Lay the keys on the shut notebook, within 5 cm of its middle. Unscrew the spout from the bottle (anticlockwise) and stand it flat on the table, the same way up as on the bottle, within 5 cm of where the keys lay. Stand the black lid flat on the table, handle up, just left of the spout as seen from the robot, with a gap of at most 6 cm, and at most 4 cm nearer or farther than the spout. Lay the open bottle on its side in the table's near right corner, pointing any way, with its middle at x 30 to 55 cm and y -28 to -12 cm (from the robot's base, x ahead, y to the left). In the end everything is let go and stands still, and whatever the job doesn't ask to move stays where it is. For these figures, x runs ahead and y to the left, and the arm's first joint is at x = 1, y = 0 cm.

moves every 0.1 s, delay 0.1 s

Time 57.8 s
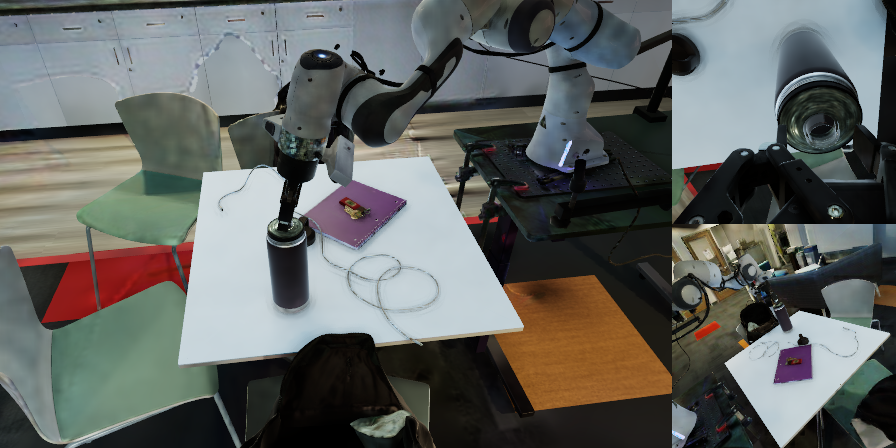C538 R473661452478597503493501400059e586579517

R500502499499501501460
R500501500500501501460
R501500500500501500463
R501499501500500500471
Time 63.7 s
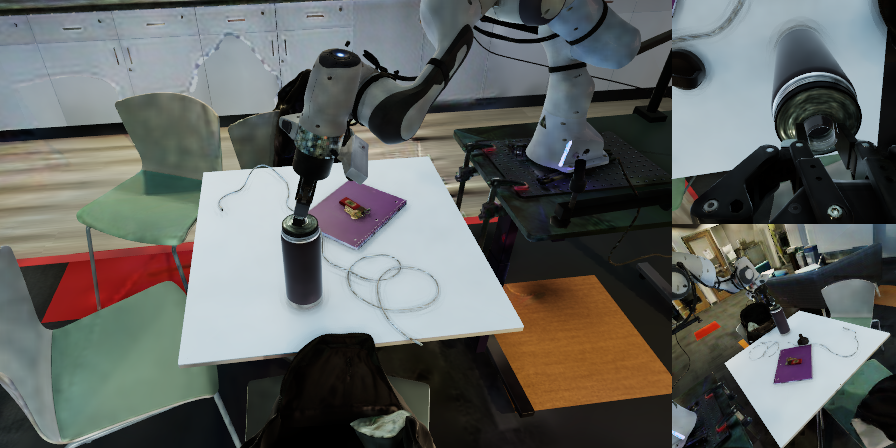C538 R480662454477597501493499400033e590566520

R504501504500510493522
R505504503500514489513
R504505500498516487500
R501507496497517486500
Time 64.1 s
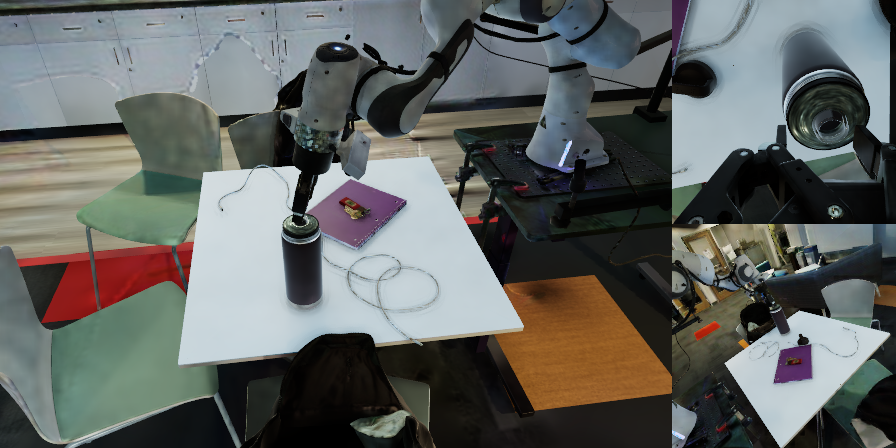C538 R481660457481598503483500401059e590566521

R498511494496518486500
R497513492495518486500
R497514491494518487500
R497514490494512490500
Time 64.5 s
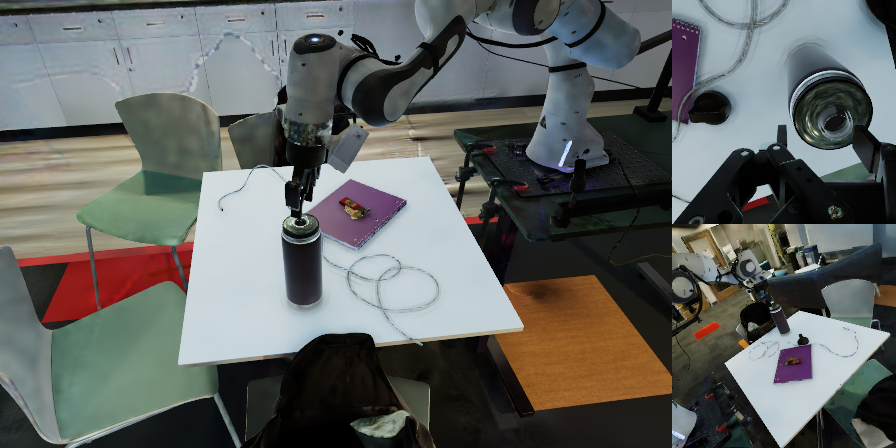C538 R481658458492600504465501406058e587572520

R497514490495507493500
R499513490496503495500
R502512491497502496500
R504510491497501496500
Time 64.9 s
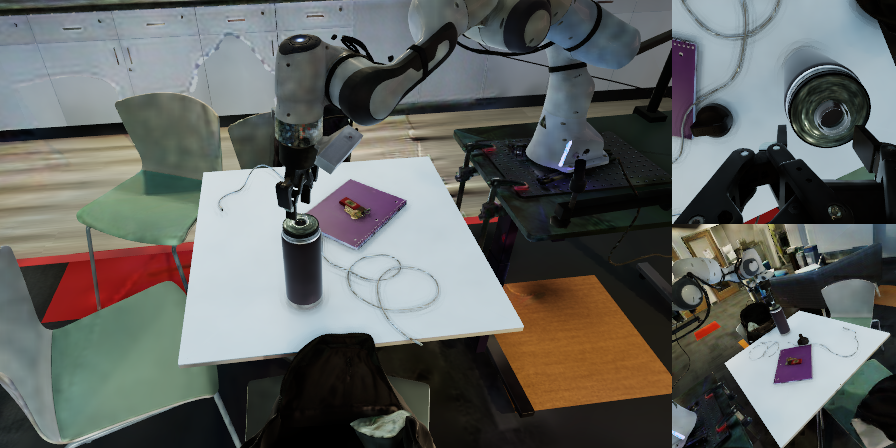C538 R480659458496600502458500409058e585579519

R505510492497500496500
R502507493498500497500
R497502495
R494496496
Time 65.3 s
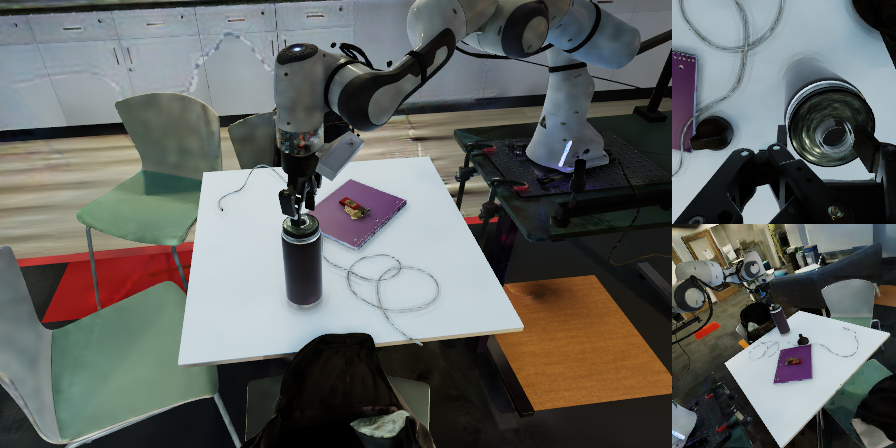C538 R482663456500600502457502410058e584582518

R493492497
R496492498
R498494500
R500498500
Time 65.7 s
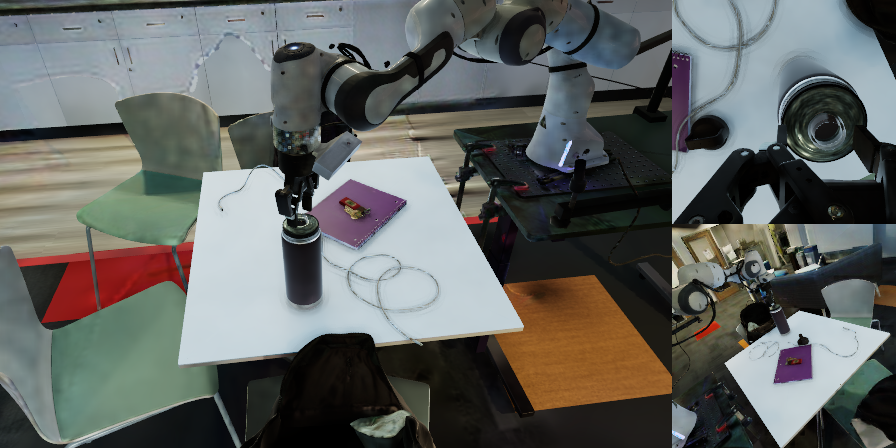C538 R481662455500600500457500410058e584586518

hold
R502501501
R502501501
hold
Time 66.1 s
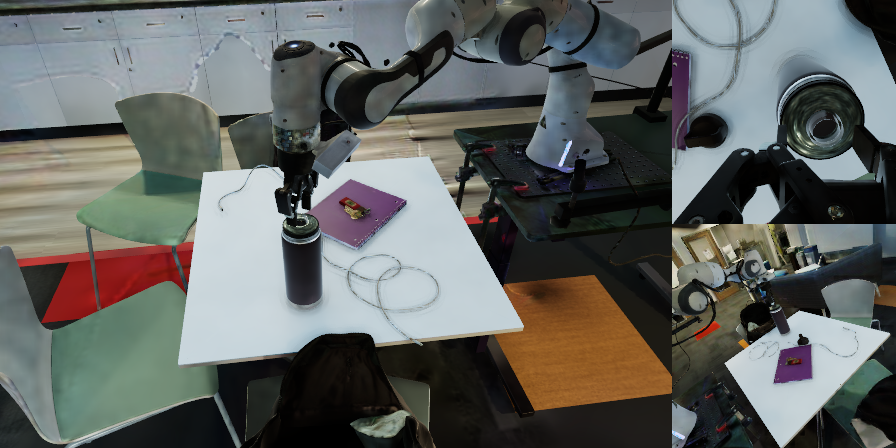C538 R480662455499600500457500410058e584586518

hold
hold
hold
hold
hold
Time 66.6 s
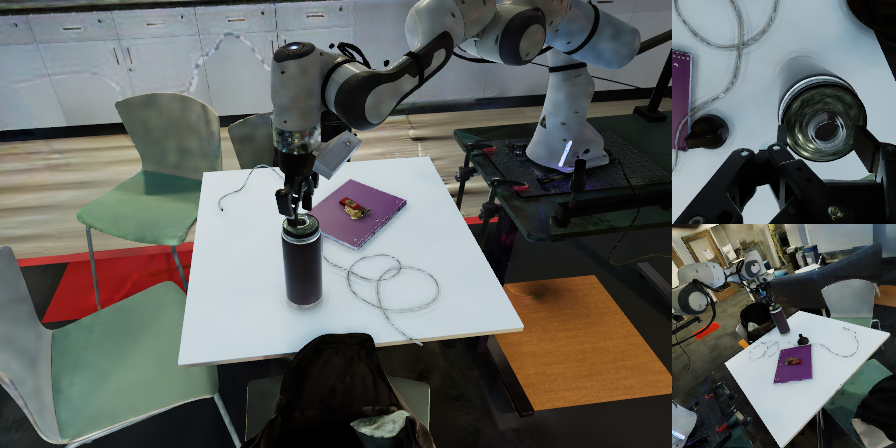C538 R481662455500600500458500409058e584586518

R500498500
R499497500
R499497497
R499498495499499501500
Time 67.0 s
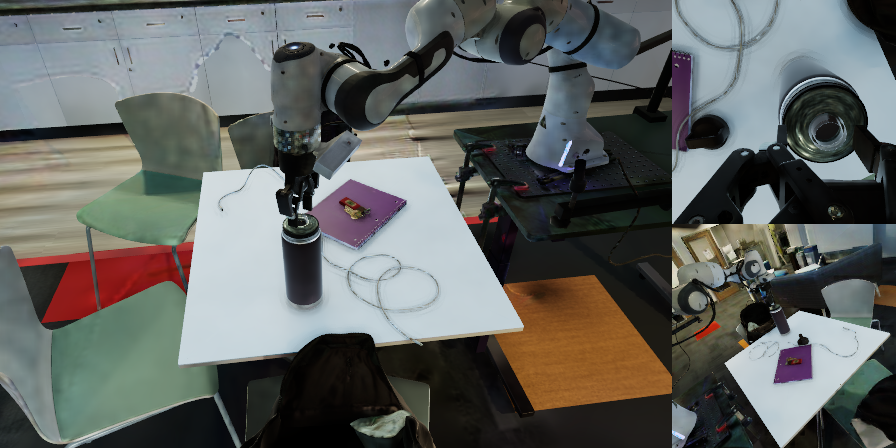C538 R481662455500600500458500409058e584585518

R499500494e501497499
R499501494
R499502495e501498499
R499503496e501498499
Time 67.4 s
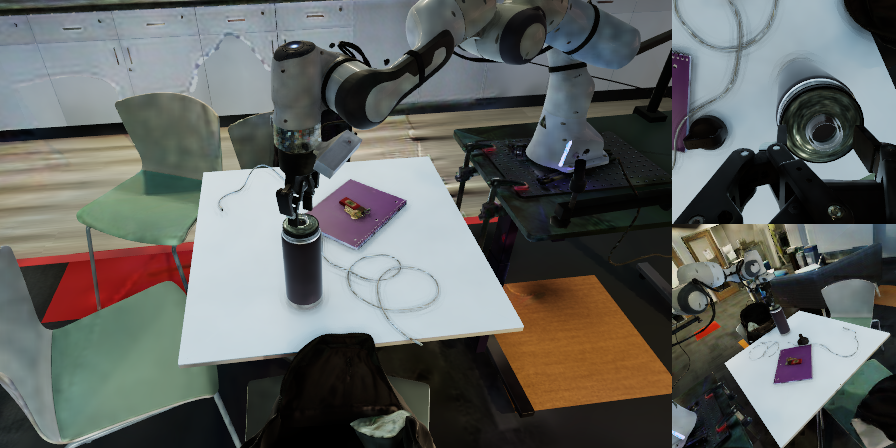C538 R481662455500600500458500409058e584585518

R498503496e501498499
R498503497e501498499
R498503497e501498499
R498503497e501498499
R498503498e501498499
R498503498e501498499
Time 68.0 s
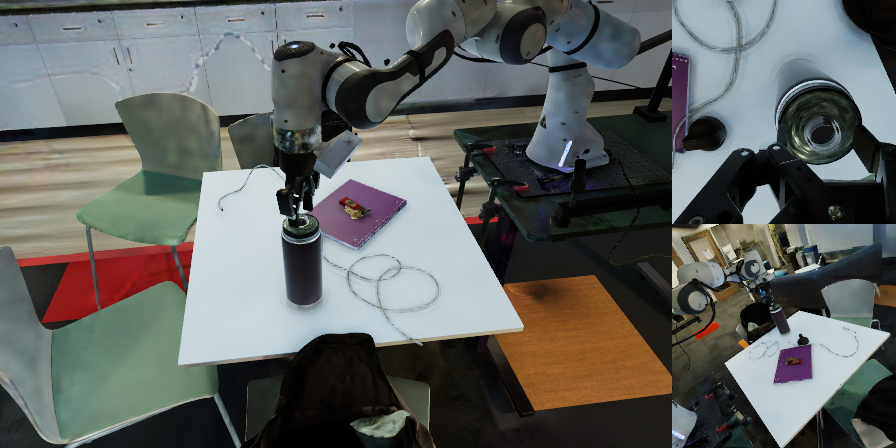C538 R481662454500600499458499409058e584585518

R498503499500500502460
R498503499500500501460e500498500
R499502500500500501460
R500500501500500500460
